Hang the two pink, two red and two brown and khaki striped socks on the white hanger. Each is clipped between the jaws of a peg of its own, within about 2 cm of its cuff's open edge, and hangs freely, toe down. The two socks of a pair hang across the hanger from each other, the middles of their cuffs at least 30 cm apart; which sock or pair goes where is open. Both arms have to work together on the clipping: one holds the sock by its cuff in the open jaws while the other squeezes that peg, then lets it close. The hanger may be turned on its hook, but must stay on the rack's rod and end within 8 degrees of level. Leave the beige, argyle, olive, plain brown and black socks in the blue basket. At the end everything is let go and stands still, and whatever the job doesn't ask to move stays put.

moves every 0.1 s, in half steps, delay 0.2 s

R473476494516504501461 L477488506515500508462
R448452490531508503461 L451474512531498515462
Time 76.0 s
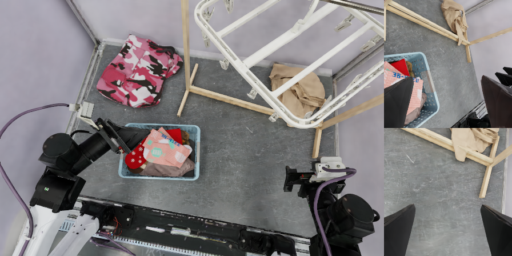C574 R583654265510546588598478501087 L464643290568522570555422471086

R410418484555514503472 L414452520555498530471
R396380482576526508500 L392432521575502539500
R400362498589540512500 L384414521591506548500
R419356513593556522500 L385400518602512555500
R430348530598566527500 L397394515605516558500
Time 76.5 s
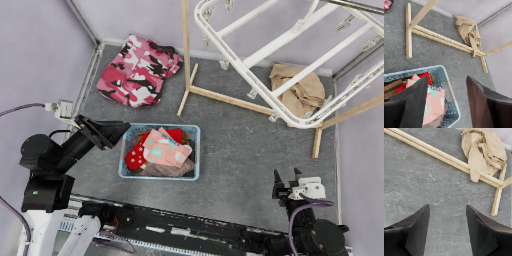C574 R562645262499526597597476507048 L448640295559516579566434464048

R419338537602564530500 L403396514603518560500
R432346529594556531500 L430414505587520553500
R435352523590548532500 L450436502570518545500
R440380508575534528500 L485462492546518533500
R453408495563526524500 L504476485530514522500
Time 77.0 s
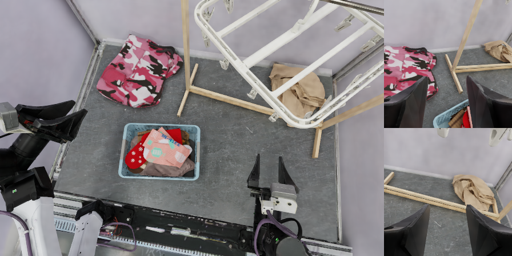C574 R548628269516488598596481482048 L424625302556489582580481443048

R471434486550522522500 L514484484516510514500
R493448479540518522500 L508496489507506505500
R510460476529514520500 L503504493
R524464476521510519500 L501508496
R527470479512506514500 L500508498
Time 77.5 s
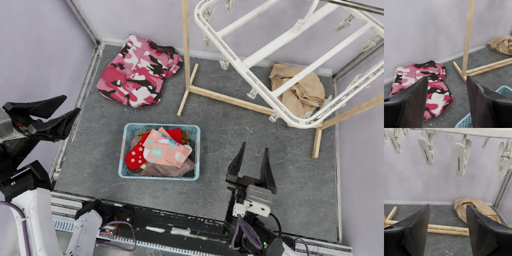C574 R538619273526468591595489470048 L423620301563483576577501436048

R516480487508504509500 L498506498
R507486493505502503500 L498504500
R501488496
R499490496
R498492498
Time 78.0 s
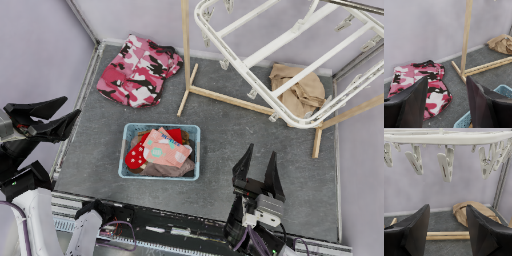C574 R542616270532464588594498465048 L423621300564483575576500435048

R498492498
R498492498
R498494500
hold
hold
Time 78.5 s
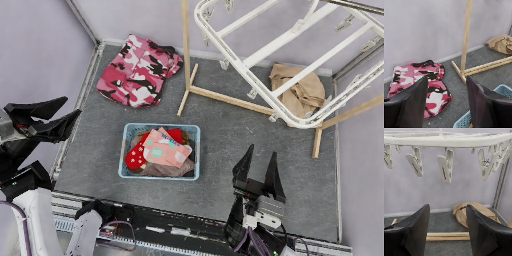C574 R541615270532463587594498465048 L423621300564483575576500435048

hold
hold
R502496512500500500514
R504492524500500500514
R505490534500500500511
R506490539
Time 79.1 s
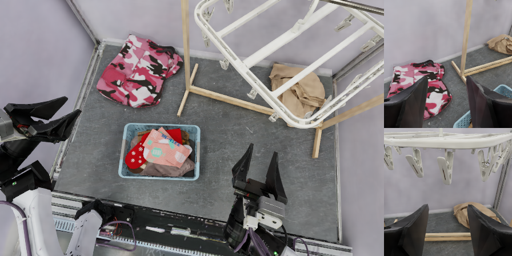C574 R541615270532463587594499465056 L423621300564483575576500435048

R504490548499496494500
R501490555499494494500
R502488561499494492500
R500490565497494494500
R502494573497492492500
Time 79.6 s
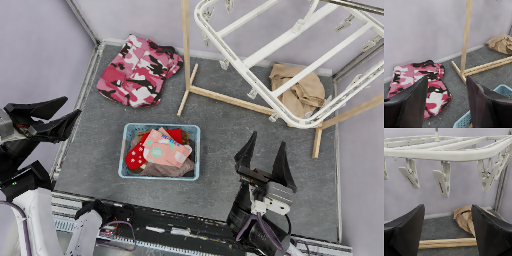C574 R545611277535463586593502463062 L423621300564483575576500435048

R503500581495492493500
R503510581493492493500
R500514575493492493500
R498516551493492495460
R499514531493492495460
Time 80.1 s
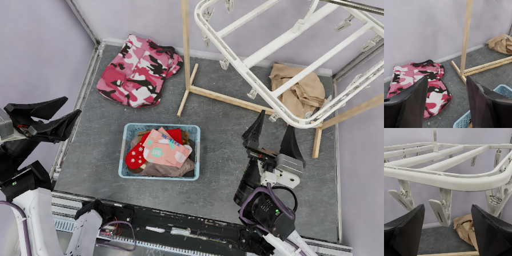C574 R549608288535462586593502463062 L423621300564483575576500435048

R498512514495494497465
R499508508496496499491
R505504505498498500495
R505504505
R501502506506488499500
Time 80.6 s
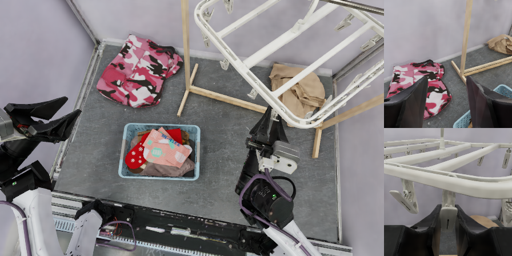C574 R548609293531463587594499466016 L423621300564483575576500435048

R495502507514476496500
R489502506519464495500
R479510505519456495500
R472508504522452497500
R468506503522450498500
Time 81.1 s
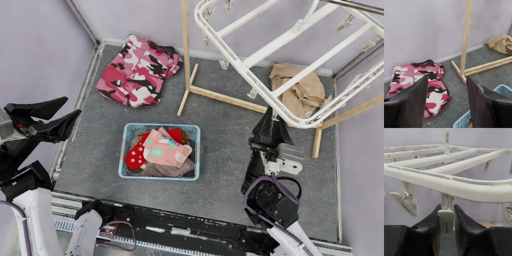C574 R548608294523458588597499475016 L423621300564483575576500435048

R468506501518450499500
R467504499516448501500
R469502497512446502500
R471504495511446502500
R479508495507454503500
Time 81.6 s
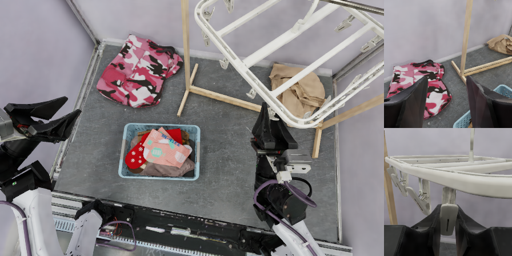C574 R545609295498448586600498501016 L423621300564483575576500435048

R485510496502460502500
R489512496500474502500
R493512497498484502500
R493514497498490502512
R500514498498496502512
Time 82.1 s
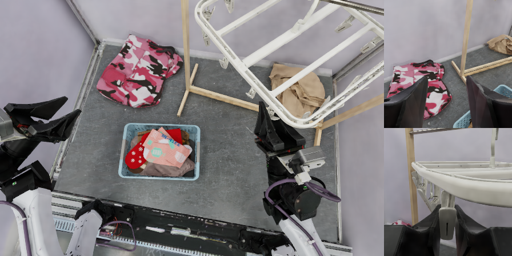C574 R542608296480445581597498523016 L423621300564483575576500435048

R504514499498498502509
R508514501
R510512500
R508508499
R507528493503502504500
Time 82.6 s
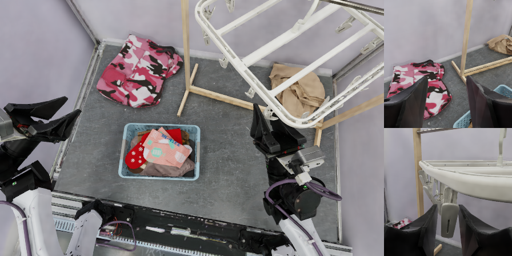C574 R541609295476445580596498527027 L423621300564483575576500435048

R506550485505502503500
R512564464502502502521
R515558445502502502521
R525536405496502499515
R534516369491500497500
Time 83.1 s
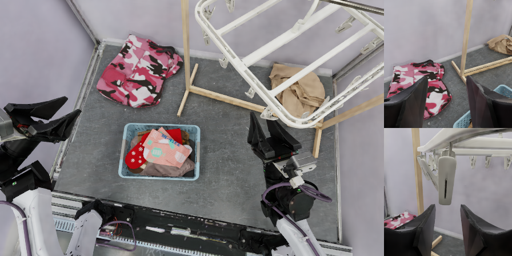C574 R542620293477448582596499527040 L423621300564483575576500435048

R486532389471492484538
R435572434449482470538
R375626514426474453528
R348664561411474439500
R349648567421476438500
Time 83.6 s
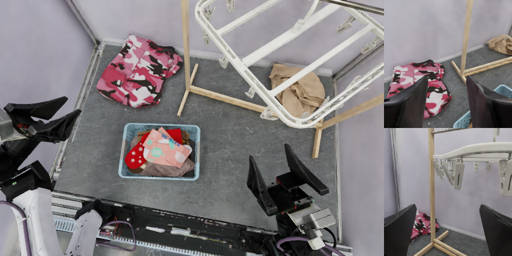C574 R542618269469448580594498534085 L423621300564483575576500435048

R354630560429476438500
R356610549438474443500
R359596541444472444500
R358586535447470448500
R355586529447466448500
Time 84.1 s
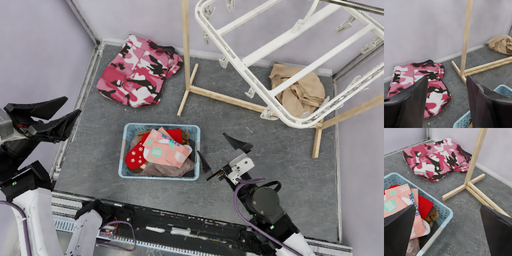C574 R510645281444506582582490557086 L423621300564483575576500435048

R352592526445464448500
R351598520443460446500
R356600513441460449500
R361600506441458449500
R393586491448464454500
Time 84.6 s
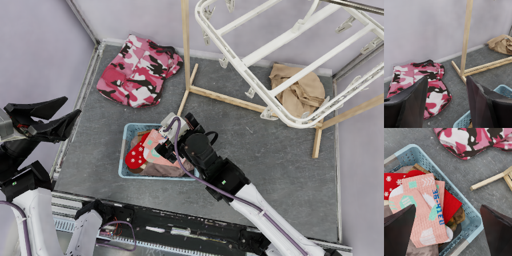C574 R480660293437547562567491574086 L423621300564483575576500435048

R424574478455468461500
R469554460469476469500
R497530456480484477500
R509516458487488484500
R503504469494490491500
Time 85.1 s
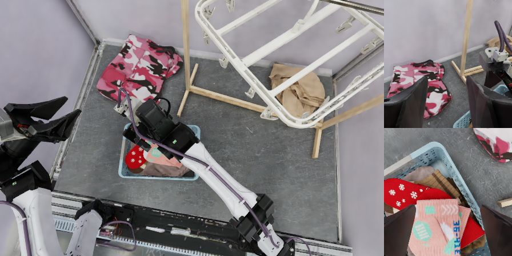C574 R461672298441571538554500584086 L423621300564483575576500435048

R494496477499490496500
R489492482502490498500
R489490483502492500500
R492490489502494500500
R495496497
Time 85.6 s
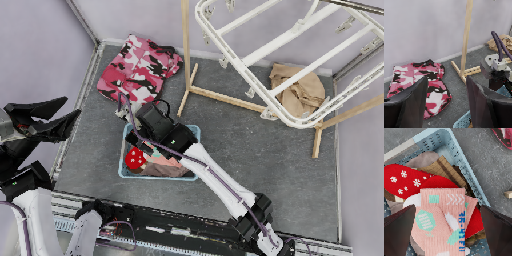C574 R462675294444576533551501586086 L423621300564483575576500435048

hold
R501498504
R503502504
R503502504
R503502504
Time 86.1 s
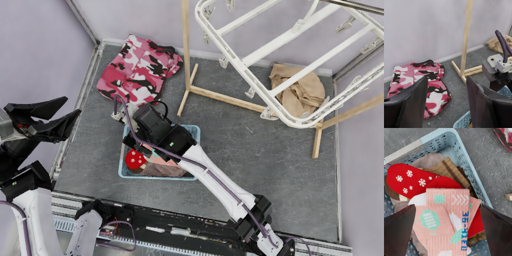C574 R461673293443576532549500587086 L423621300564483575576500435048

R503502504
R502502502
R500502502
R494528503495504493500
R489552506492506485500
R491558506492506487500
R500562498492504487500
R508552489492504489500
R505540493497504494500
R501536496
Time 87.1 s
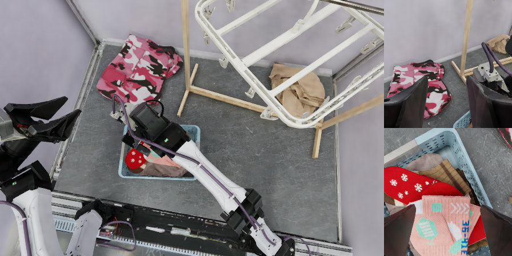C574 R460679295446579530549501587086 L423621300564483575576500435048

R500534498
R496512501
R494494503505504503500
R496484501505504503500
R498484498505504503500
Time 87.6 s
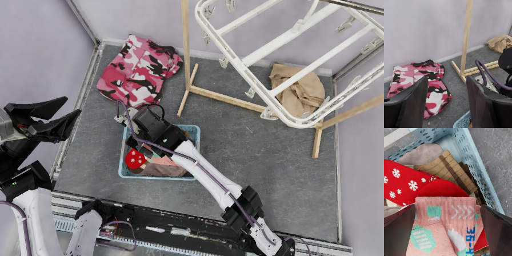C574 R460688294449581527549502587086 L423621300564483575576500435048

R498484500505504503500
R498486498504504501500
R500484498
R500486498
R500486498
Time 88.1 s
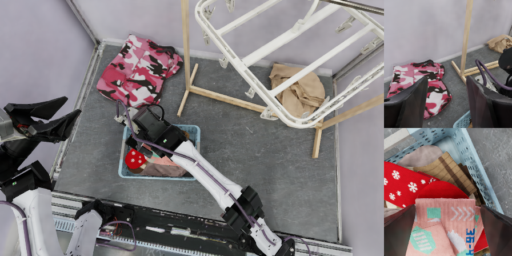C574 R460688294449581528550501587086 L423621300564483575576500435048

R500490502
R500496502
hold
hold
hold
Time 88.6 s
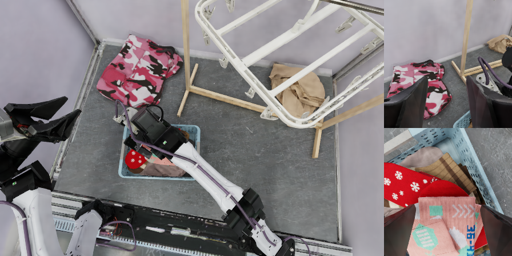C574 R460686294448580530551500586086 L423621300564483575576500435048

R500506500
R500510498
R500510498
R500508498
R498500500500500502477
R498498500500500502477
R500500500500500502483
R500498498500500500489
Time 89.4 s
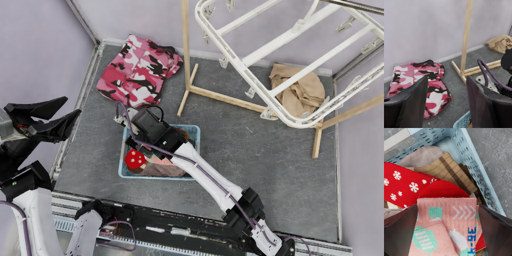C574 R460687294449580530551500586077 L423621300564483575576500435048

R500498498500500500490
R500500498500500500490
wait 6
R500470500
R500438500
R498404500503500504490
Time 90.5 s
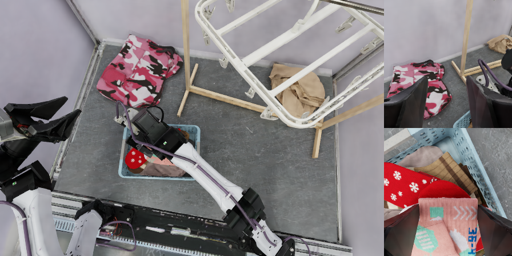C574 R460687293448580530551500586074 L423621300564483575576500435048

R498392502503500506490
R505420495503502504490
R513450492500502502490
R518448489507510503490
R517404493520516511490
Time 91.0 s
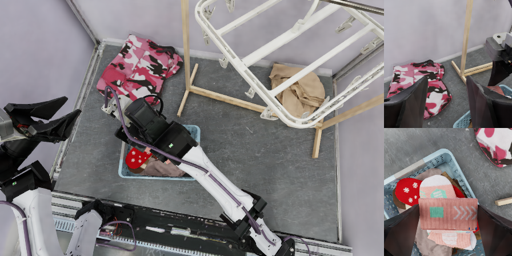C574 R458660295440570538551497586074 L423621300564483575576500435048

R516342497546526531490
R512294502567530550490
R512276510581534564490
R499252531591538576490
R514270536592540580490
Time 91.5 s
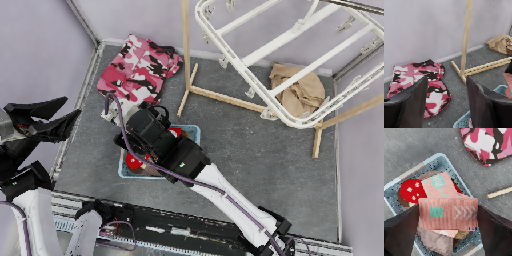C574 R463643290439558553559489580074 L423621300564483575576500435048

R539298530589540575490
R587362510573536561490
R624390492563530551490
R650414476554524544490
R661426468549520539490
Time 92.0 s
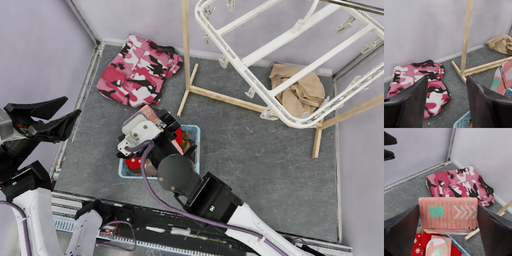C574 R470613289439503579578483561074 L423621300564483575576500435048

R666438473544520535490
R660458474541518530490
R651472470537516527490 L534496495502504498510
R645482467536512523490 L565494490503510495510
R642484463533510519490 L615490482507518491508
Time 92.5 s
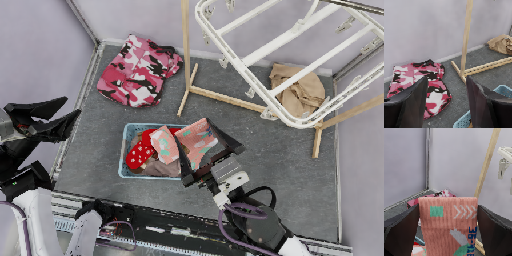C574 R503605279452470583588489547074 L423621300563483575576499436049

R640486461533508519490 L644488477509520491500
R635490458531506517490 L657488479508520487500
R629496459529502518490 L654490485508516485500
R625506462527500516490 L645494495506510485500
R622510462525496514490 L642496499506508485500
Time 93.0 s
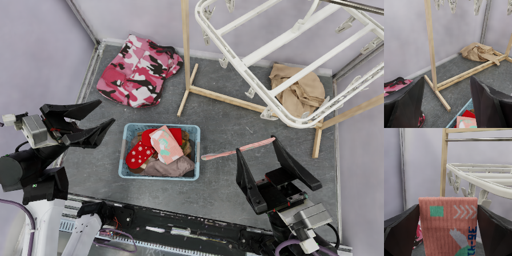C574 R536602269469446579594495533074 L450618294577475559561500421057

R581548487516490510490 L642490503508506487500
R541580505509484507490 L644482501512506484500
R494606527503478504490 L646470499516506483500
R478614540502482500490 L645448493523508478500
R482594541502490500490 L641418483530510473500
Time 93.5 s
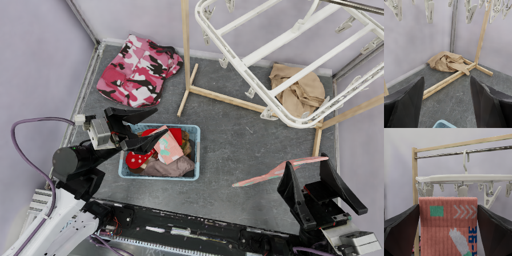C574 R560609262481432571597499526074 L484623290584472546546493411057

R487572532 L642406479531514469500
R490528512510498496490 L642410477529516467500
R498498498514502498490 L642416475527518467500
R501486494512504496490 L612424476524514470500
R502492500506504497490 L583426476522512472500
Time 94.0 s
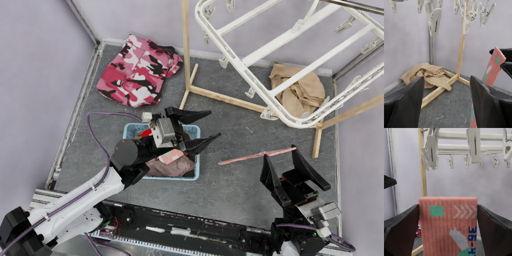C574 R557628270476436573594502533074 L518622288588465533533494406057

R506504509 L538430482519506477500
R505514517496504499490 L510432486517502481500
R505514517494504499490 L496442486516500483500
R505512515494504499490 L494450487514500486500
R503504508 L494454487512500488500
